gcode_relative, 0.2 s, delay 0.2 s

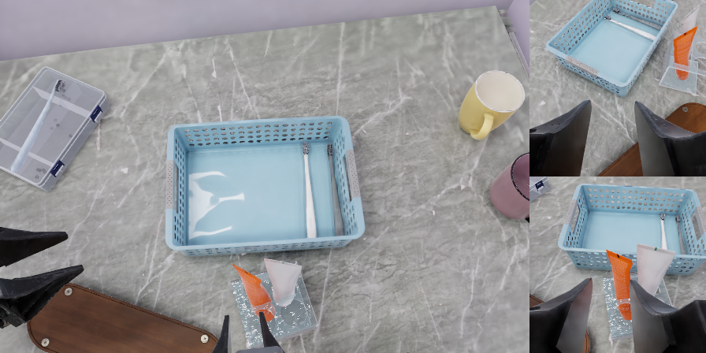R 183 30 197, 99 -2 -15, -2 -100 2, 36. L 286 228 223, 43 -88 -21, -90 -44 0, 44. Camera 134 15 743, 38 -6 -92, -14 -99 0

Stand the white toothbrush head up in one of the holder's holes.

T1 G91 G1 X25.3 Y-11.0 Z2.1 A1.1 B6.9 C-0.9 S44.1
T2 G91 G1 X0.0 Y0.0 Z0.0 A0.0 B0.0 C0.0 S44.5
